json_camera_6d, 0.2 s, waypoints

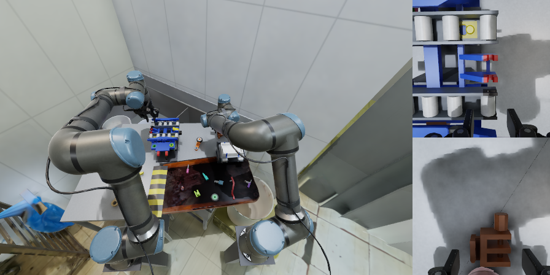R 106 -43 1226, -2 64 77, -100 3 -5, 70. L -352 -111 1039, -2 62 78, -100 4 -5, 39. Camera 951, 2 -63 -77
{"right": {"position": [0.106, -0.043, 1.226], "rotation": [0.057, 0.769, -0.637, -0.998, 0.032, -0.051], "gripper": 0.070}, "left": {"position": [-0.352, -0.111, 1.039], "rotation": [0.062, 0.780, -0.623, -0.998, 0.038, -0.051], "gripper": 0.039}}

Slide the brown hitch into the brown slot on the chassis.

{"right": {"position": [0.107, -0.033, 1.237], "rotation": [0.059, 0.767, -0.639, -0.998, 0.034, -0.051], "gripper": 0.069}, "left": {"position": [-0.352, -0.111, 1.039], "rotation": [0.061, 0.780, -0.623, -0.998, 0.038, -0.051], "gripper": 0.039}}
